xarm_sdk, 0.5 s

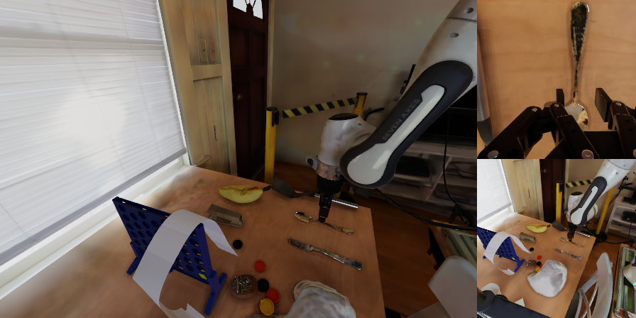R 447 -118 46, 0 -1 -100, 0 100 -1, 41. Camera 471 432 532, 41 -78 -47, -89 -44 -5
arm.set_servo_cartesian([446.5, -117.9, 45.9, -179.6, -0.1, 179.9])
arm.set_gripper_position(396)

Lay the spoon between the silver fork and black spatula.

arm.set_servo_cartesian([460.5, -116.8, 198.7, -180.0, -0.2, 179.9])
arm.set_gripper_position(850)
